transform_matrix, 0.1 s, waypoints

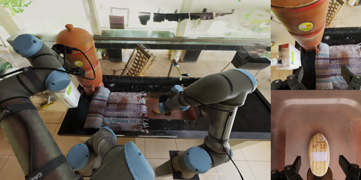R 460 -229 -73, 0 26 -96, 100 0 0, 88. L 380 368 426, 49 -1 -87, -2 -100 0, 88. Camera -97 21 894, 63 0 -78, 2 -100 2
right matrix: -0.001 1.000 -0.003 0.460 0.964 0.002 0.265 -0.229 0.265 -0.003 -0.964 -0.073; gripper: 0.088
left matrix: 0.870 -0.022 0.492 0.380 -0.022 -1.000 -0.007 0.368 0.493 -0.005 -0.870 0.426; gripper: 0.088

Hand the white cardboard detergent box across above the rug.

right matrix: 0.007 1.000 -0.005 0.470 0.967 -0.005 0.256 -0.209 0.256 -0.007 -0.967 -0.053
